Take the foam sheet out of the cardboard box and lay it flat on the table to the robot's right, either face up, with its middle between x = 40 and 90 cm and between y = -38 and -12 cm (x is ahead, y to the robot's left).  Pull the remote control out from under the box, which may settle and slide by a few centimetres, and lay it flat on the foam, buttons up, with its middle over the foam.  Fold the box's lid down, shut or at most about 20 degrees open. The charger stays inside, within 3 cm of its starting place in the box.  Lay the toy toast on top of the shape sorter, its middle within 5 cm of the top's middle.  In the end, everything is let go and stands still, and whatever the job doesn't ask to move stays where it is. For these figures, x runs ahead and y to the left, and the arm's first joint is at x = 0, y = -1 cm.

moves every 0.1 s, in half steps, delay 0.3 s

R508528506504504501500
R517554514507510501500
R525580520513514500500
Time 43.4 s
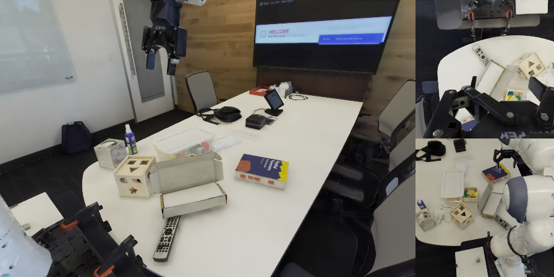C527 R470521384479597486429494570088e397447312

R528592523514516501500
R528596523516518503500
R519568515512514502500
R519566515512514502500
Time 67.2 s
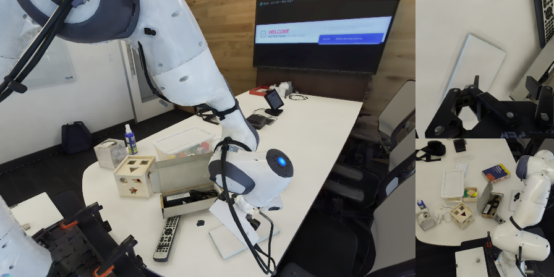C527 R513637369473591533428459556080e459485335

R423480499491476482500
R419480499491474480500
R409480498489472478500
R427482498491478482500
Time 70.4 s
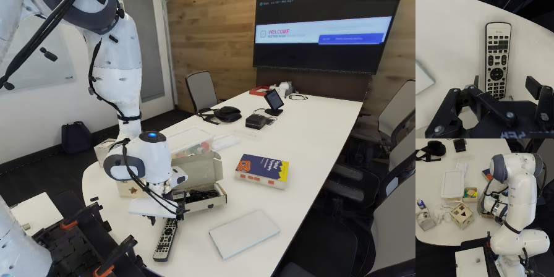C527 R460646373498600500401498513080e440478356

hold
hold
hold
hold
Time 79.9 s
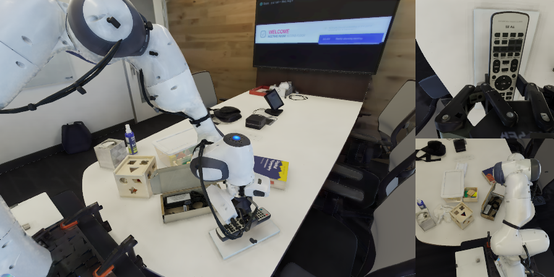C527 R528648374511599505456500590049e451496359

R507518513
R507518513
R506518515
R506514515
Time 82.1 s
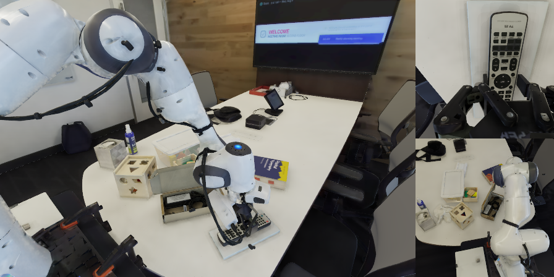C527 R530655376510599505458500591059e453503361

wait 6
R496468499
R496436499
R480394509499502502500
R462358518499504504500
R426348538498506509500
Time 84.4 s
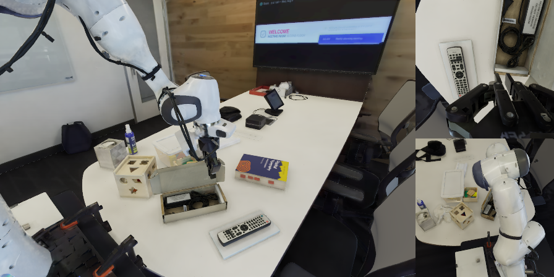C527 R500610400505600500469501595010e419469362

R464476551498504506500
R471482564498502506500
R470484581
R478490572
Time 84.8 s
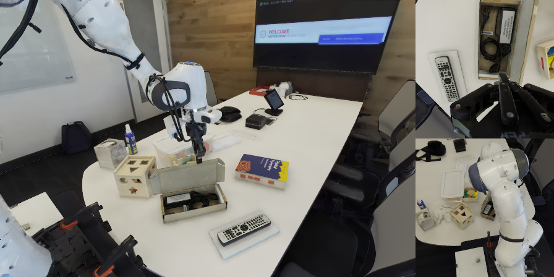C527 R490604410502600501472500596000e412465360

R479504576
R480516579
R479524589
R484522574
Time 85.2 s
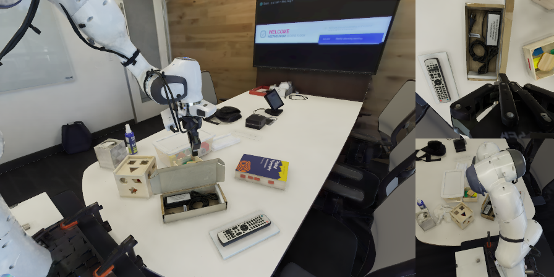C527 R486602420501600502472499596000e410466362

R486544561
R491564549
R492582545
R497570539
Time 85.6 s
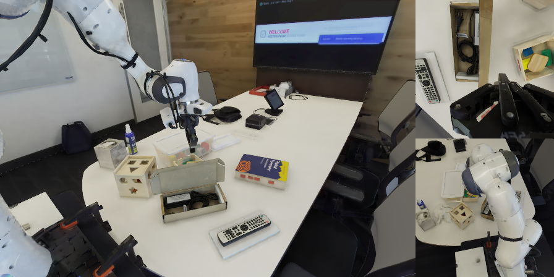C527 R483605431501600501471499596000e410470367

R509574518
R514576499
R517570488
R522552466
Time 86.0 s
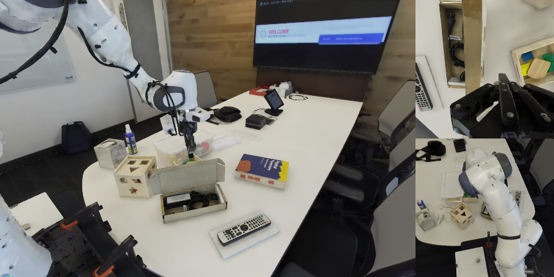C527 R480615434500600499471501596000e410477373

R526534446
R523518444
R519520435
R514526432
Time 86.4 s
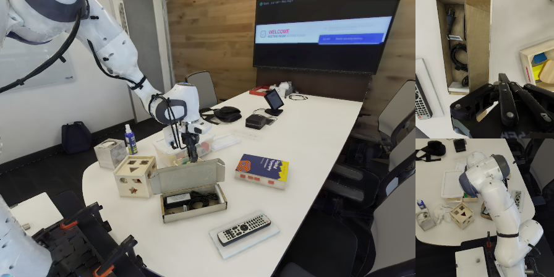C527 R483625430501600498473502596000e414482376

R508522445
R507534447
R508540452
R505538463
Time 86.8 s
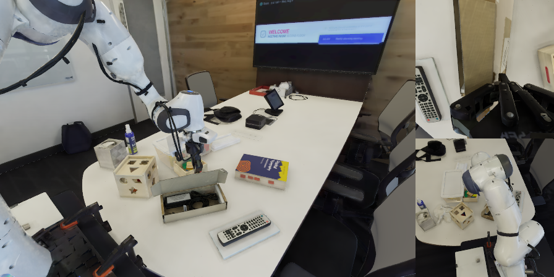C527 R487630420501600498473502596000e418483376

R506542471
R505542478
R504540485
R504534488
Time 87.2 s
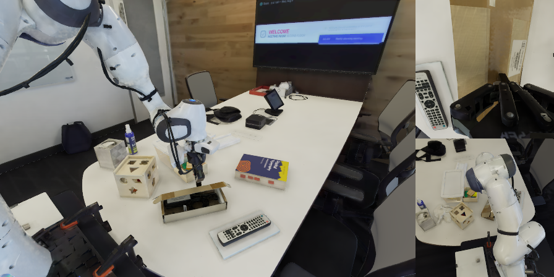C527 R488635412500600498473502596000e422484375

R505530494
R506526499
R506524502
R507522503
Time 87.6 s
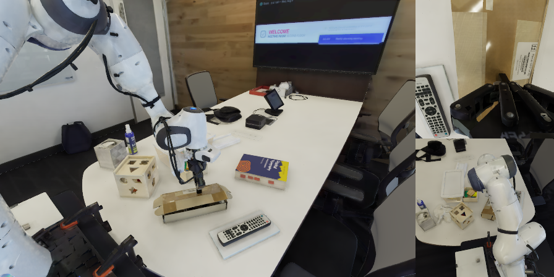C527 R488641409500600498473502596000e425487375

R509522505
R509524505
R511518506
R509514508
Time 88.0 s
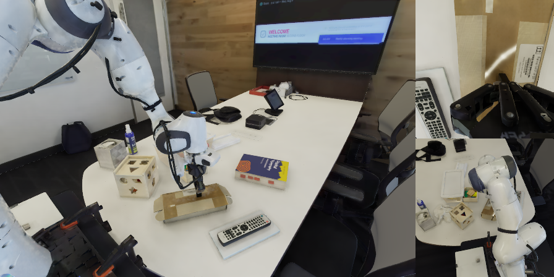C527 R488644407500600498473502596000e426488376

R508508509
R508506509
R507504511
R508504509
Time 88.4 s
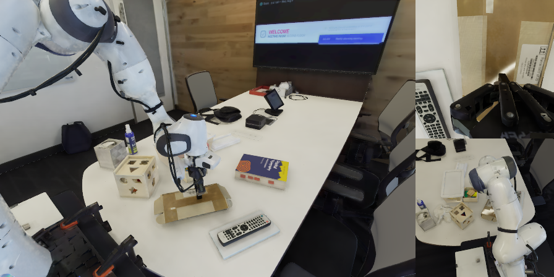C527 R488646407500600498473502596000e427490376

R507504508
R505504504
hold
hold
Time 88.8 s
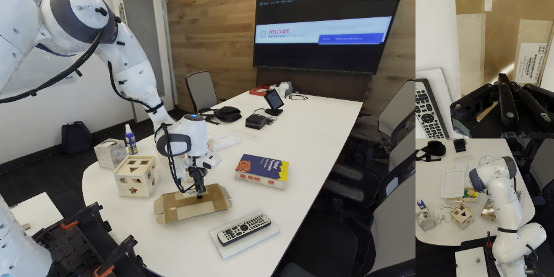C527 R489646408500600499473501596000e427490376

hold
hold
hold
hold
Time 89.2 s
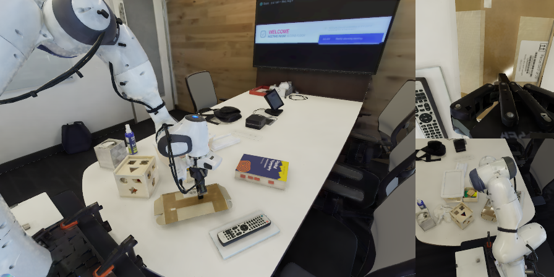C527 R490647408500600500472500596000e428491376

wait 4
R493474515500504503540
R489448530501508506540
R482422563500516510540
R477402589499522514540
R473416599497522516540
R476440596496522515540
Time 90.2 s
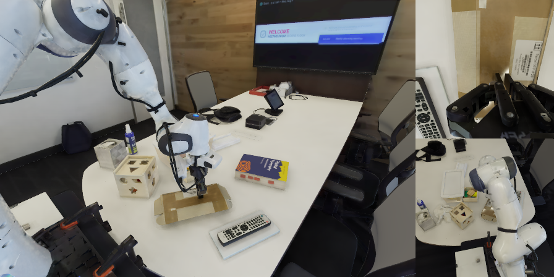C527 R489645411498600501474499596017e427490376

R481466587494522513540
R491486552491516508531
R496498553491516508522
R496506562491516508513
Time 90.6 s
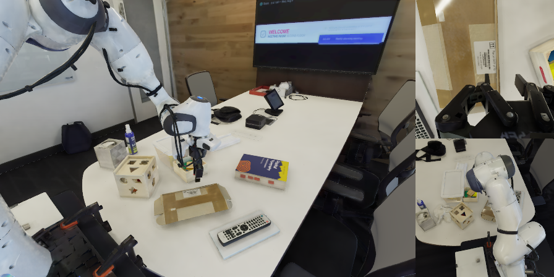C527 R485633427489599504484494598053e423487376

R495506576491518508500
R499508561492514507500
R494508567492516507500
R492508573492518509500
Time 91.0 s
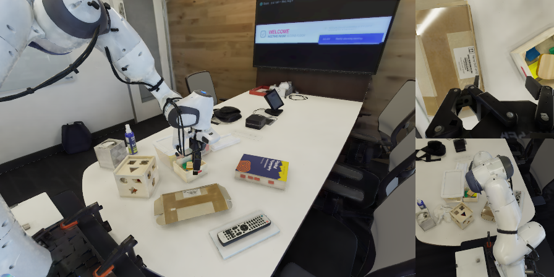C527 R483631437483598505492493599080e423489378

R489506586493520512500
R493508569494516508500
R495510573495516509500
R494512577494518511500
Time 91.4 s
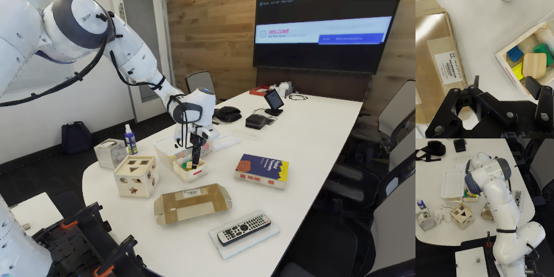C527 R481631448479598506499494600080e424495380

R492512586494520513500
R495512570495516509500
R493526559497514507500
R491536546495512506500
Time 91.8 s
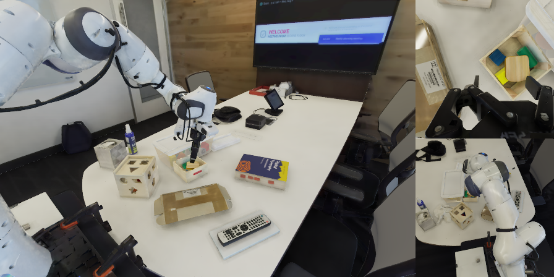C527 R479630459474596507506495600080e425501383

R487540541495512506500
R487538536495510506500
R489532530496508505500
R491528521495506503500
